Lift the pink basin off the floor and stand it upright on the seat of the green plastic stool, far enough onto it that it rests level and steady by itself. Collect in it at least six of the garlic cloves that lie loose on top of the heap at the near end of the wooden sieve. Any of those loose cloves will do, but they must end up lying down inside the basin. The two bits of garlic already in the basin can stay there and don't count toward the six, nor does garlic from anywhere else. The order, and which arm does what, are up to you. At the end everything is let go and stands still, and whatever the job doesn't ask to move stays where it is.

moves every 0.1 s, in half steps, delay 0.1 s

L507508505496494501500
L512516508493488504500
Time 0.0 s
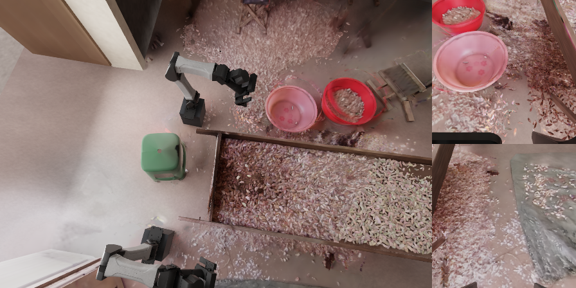C573 R497763183573567484480498402074 L545765397572567484479499402074

L526536515483476506500
L538556522474464512500
L552586529463450519500
L558606532456442524500
L560612531452436523500
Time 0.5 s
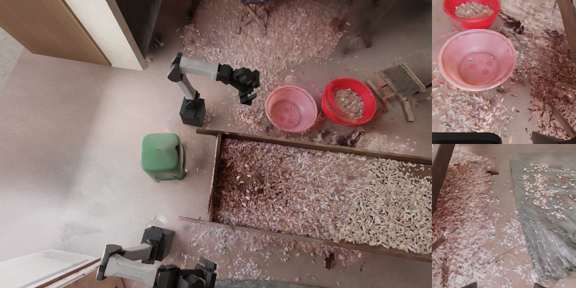C573 R497763183573567484480498402074 L551770401573567490498487401074

L564606531449434520500
L566602528447432518500
L566600528446432516500
L564602529446430516500
L563600527446430516500
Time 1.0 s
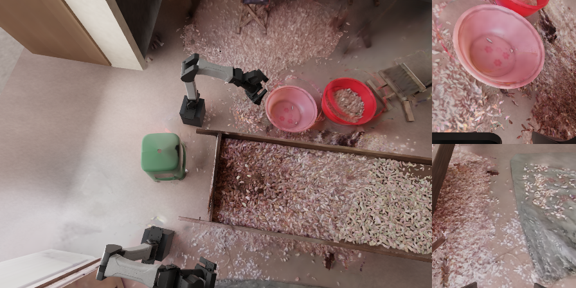C573 R497763183573567484480498402074 L564789409566575500541463416074

L565598524444430517500
L567594524446430516500
L573588523445430512500
L572584521447428512500
L565580514449434511500
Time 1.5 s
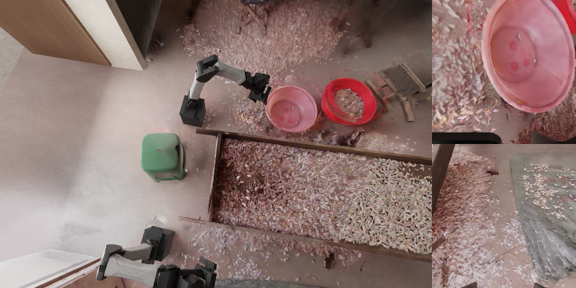C573 R497763183573567484480498402074 L576809415556583504575451455074

L556576510454440513500
L540562505461452509500
L531550501469460507500
L518536500477472505500
L514528499483480506500
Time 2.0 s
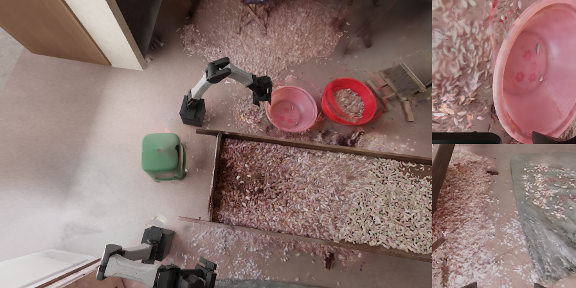C573 R497763183573567484480498402074 L584820417550586502586450491074

L508522500489488505500
L502522502491492504500
L496524501493494506500
L494526499495496505500
L494526499495496507500
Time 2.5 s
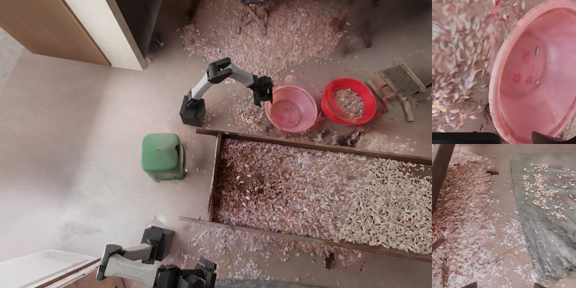C573 R497763183573567484480498402074 L587820417551586502586449498074

L494526499495498507500
L492524500495498507500
L494516499
L496504501
hold
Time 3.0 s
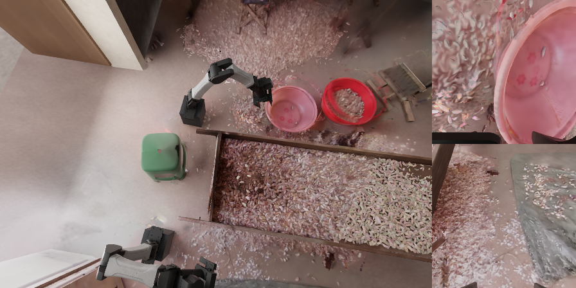C573 R497763183573567484480498402074 L586823417549587501587451501074

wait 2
L502516508
L508530517
L521554520
L533570521
L546574512
L552570505503504493500
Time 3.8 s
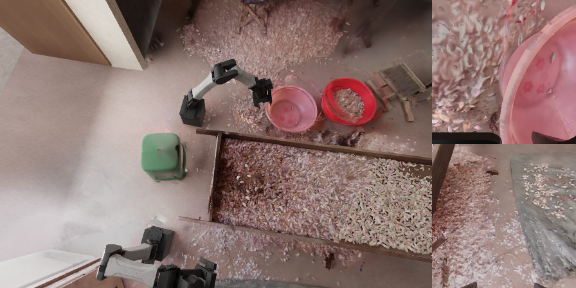C573 R497763183573567484480498402074 L588833420545589500589455503074

L551554501504504491500
L549540499504504489500
L540522497504504489488
L533512499504504491488
L522502497505504493460
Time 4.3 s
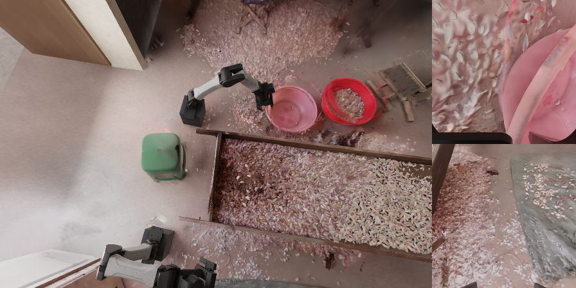C573 R497763183573567484480498402074 L594845421546589500589454503061

L516500496503504493460
L512498497503504495460
L510500498503504495470
L499506496502502500488
L491516496503500503489
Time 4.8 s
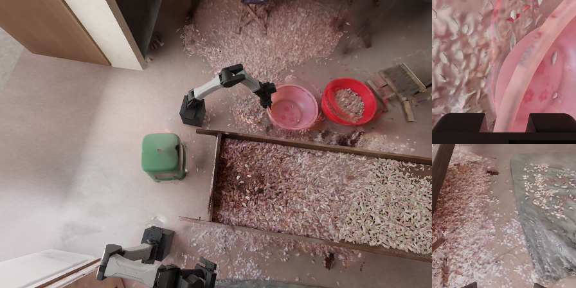C573 R497763183573567484480498402074 L598843421550587500587450501011

L489514498503500503490
L490514500503498503490
L490500500502500500490
L492484500501500496490
L490452502500498490490
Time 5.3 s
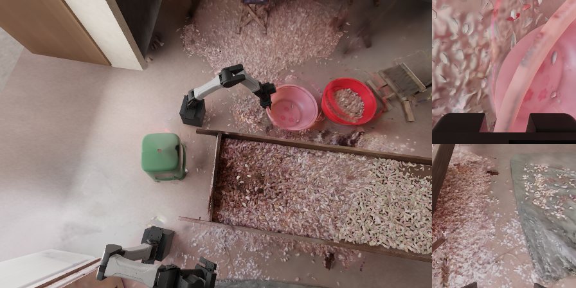C573 R497763183573567484480498402074 L598844421551586500586449500011

L490420500499498486490
L479382499499500488490
L482346502499500488490
L499358504501500485490
L508348506501500479490
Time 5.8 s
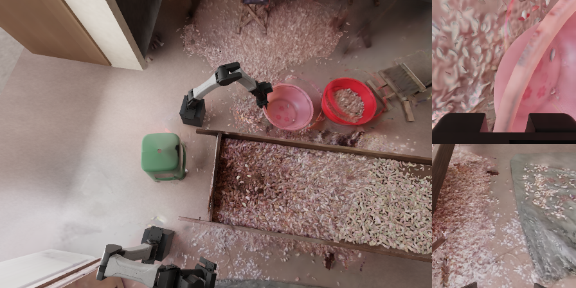C573 R497763183573567484480498402074 L589838420547588500588453501010

L508342508502500473490
L504348507501500475490
L506352509501500475490
L522376507502500473490
L528400506502502473490
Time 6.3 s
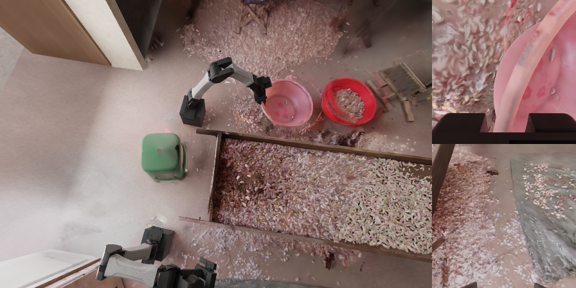C573 R497763183573567484480498402074 L583824420546589501589454501010

L530418506501502475490
L532426505501502477490
L534424505501502475490
L538422506502502473490
L538422506502502473490
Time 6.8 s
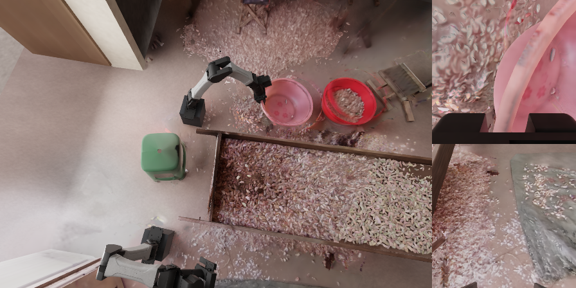C573 R497763183573567484480498402074 L582822420546589501589454502010

L536430504501502475490
L531450501499502480490
L522476497499502488490
L511494495
L505502497
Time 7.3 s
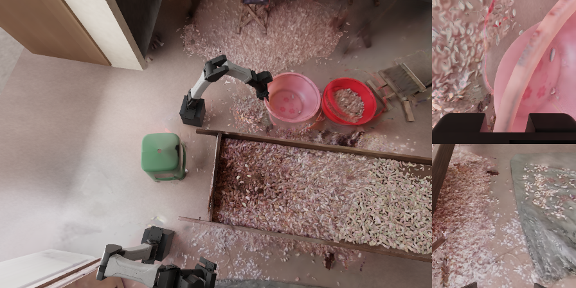C573 R497763183573567484480498402074 L587812421556583501583444501010

L503502497
L503504497
L500508498
L498510498
L496512499
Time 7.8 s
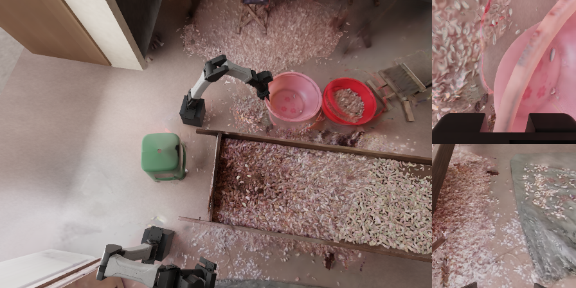C573 R497763183573567484480498402074 L588811421557582501582443501010

L496512499
L496512499
L496512499
L496510499
L496510501
L496510501
L496506501
L498504498
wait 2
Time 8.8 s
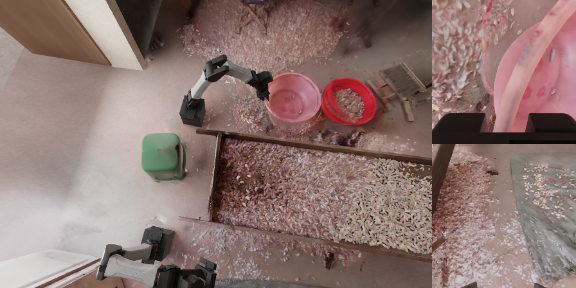C573 R497763183573567484480498402074 L588812421556583501583444501010

L490488500
L482476500
L465448500
L451418499502500498490
L432378497501500494490
L421354497502498491490
L416348499500498492490
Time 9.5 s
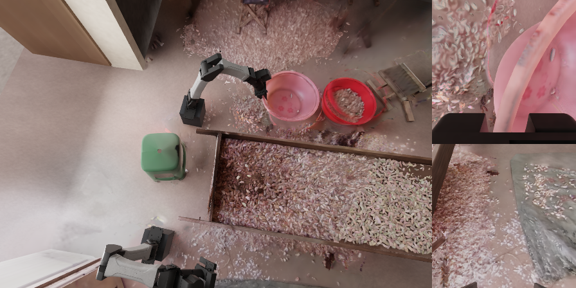C573 R497763183573567484480498402074 L582806420554584501584446501010

L407360498
L401376498498498502490
L397382497499498504490
L399374488
L401364481498502500490
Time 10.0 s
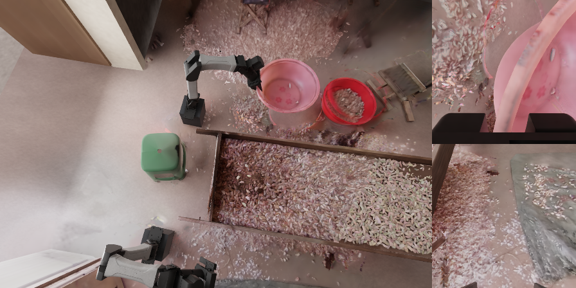C573 R497763183573567484480498402074 L567776420558581502581442502010

L404362466498508498490
L405370450498514498490
L402388428498522502490
L399404408499528506490
L399422388497538507490
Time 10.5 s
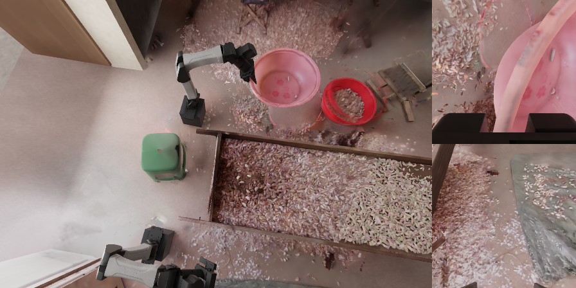C573 R497763183573567484480498402074 L553750414562579499579438497010

L397434382497542507490
L397450378497546507490
L396460376499548504490
L396472376499552504490
L395480378498552502490
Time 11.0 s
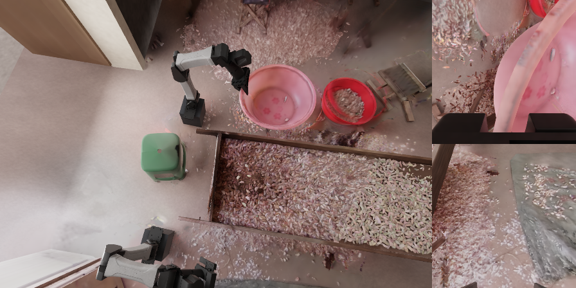C573 R497763183573567484480498402074 L538738388557580481575440473010

L392484387498552500490
L389486392498552498490
L381486402498552498490
L377488409498552498490
R504500516500496500460 L371492420498552500490
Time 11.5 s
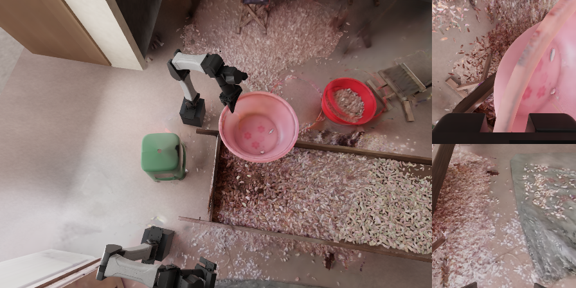C573 R497763183573567484480498402074 L518737363544581461560441446010

R509498531500492500460 L368494431500552500490
R519496565500482502470 L363496445500552502490
R527492590500474502492 L358496454500554502490
R537490621501468504508 L356496469500552502490
R541498636499464506500 L352494478500554502490
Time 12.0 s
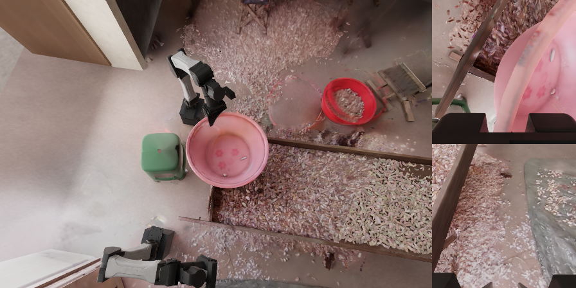C573 R501761195575565493493498400032 L492737347525582448535442426010

R541504647500462508500 L348494491500554500490
R539506647498462511500 L347494504502556500490
R539504645498462511500 L351498519502554500490
R539502645498462511500 L356504533502554500490
R537510647498460511500 L368522550502552500490
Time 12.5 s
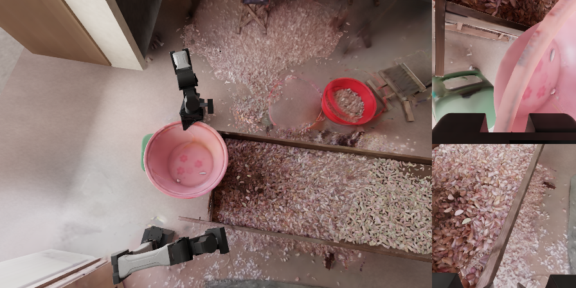C573 R511758227573566516523498403031 L460737343501583444502444417010

R536518650496458511500 L379542562504550499490
R534534650496456511500 L401572571504544499490
R532546653496454511500 L416588566502542498490
R532560651496452511500 L440602561498534498490
R532568649496450511500 L454606551494528499490
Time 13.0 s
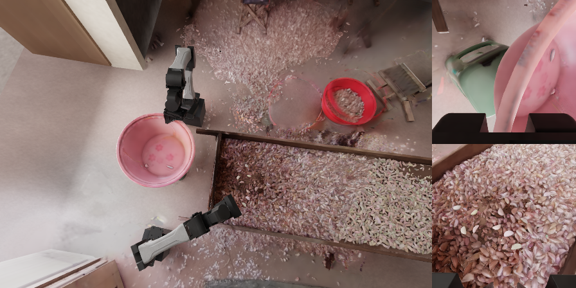C573 R520760258565567535549498413031 L437750358483587453473450418010

R526572632496454511500 L470598538490522500490
R520572616496458509500 L478586528488518501490
R510562588496466509500 L484562512486512503490
R505552569495472507500 L485546505486510503490
R498538544495480507500 L487526499486508503490
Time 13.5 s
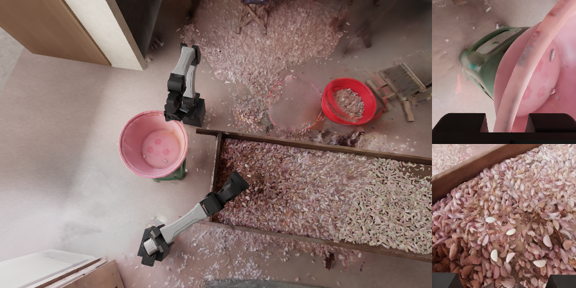C573 R527769281554569549568499427031 L433770368479588459462453420010

R494532528495484507500 L489516496489506505490
R491530516496490509500 L492506494491504504490
R490528510496492509500 L493504495493504504490
R489532507496494509500 L493502497495504503490
R489534507494494510500 L494502499495502503490
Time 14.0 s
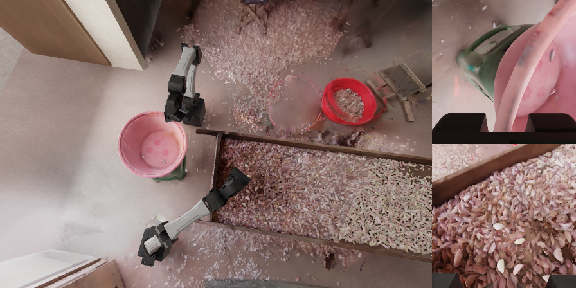C573 R529770286550568553573499432031 L432773368477587456460450423010

R489534505494496510500 L496504499
R489534505496496509500 L496504501
R491530504495496507500 L496502501
R493522504497498507500 L496500501
R494518501
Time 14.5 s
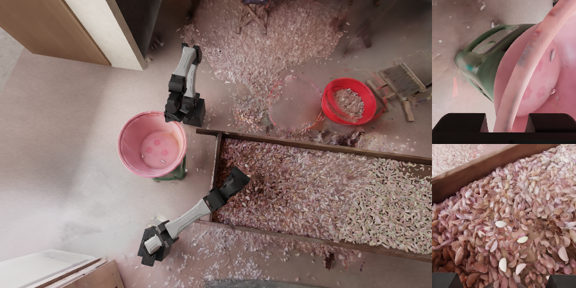C573 R528772287548570553575499433031 L432774368476586455460449424010

R496512499
hold
hold
hold
hold
hold
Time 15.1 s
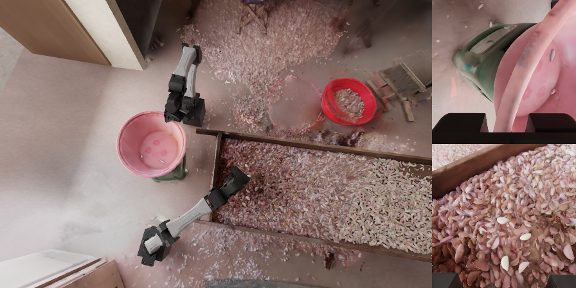C573 R527775287546572552575500434031 L431773368476585454460448425010

R500496500
R500494500
R502494500
R502492502
R502492502
R502492500 L500506500
R502494502 L500512500
R502494502 L500512500
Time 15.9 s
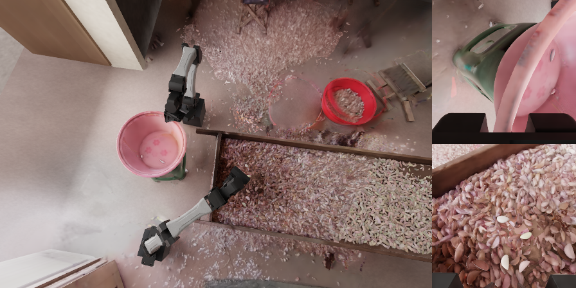C573 R527775287546572552575500434031 L431774368476586454460448425010

R502492500 L500512498
R502494500 L499510494
R502494502 L501506494
R502494502 L501508494
R502494500 L501510494
